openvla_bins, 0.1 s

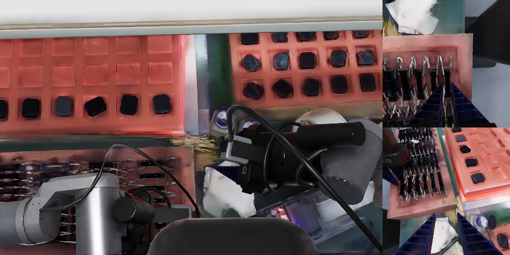R 53 56 944, -72 3 69, 15 -97 20, 39. L -80 197 993, 25 25 94, 2 97 -26, 16. Camera 1062, 0 -20 -98

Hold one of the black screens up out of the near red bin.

128 128 128 128 128 128 94 128 129 129 128 128 128 40
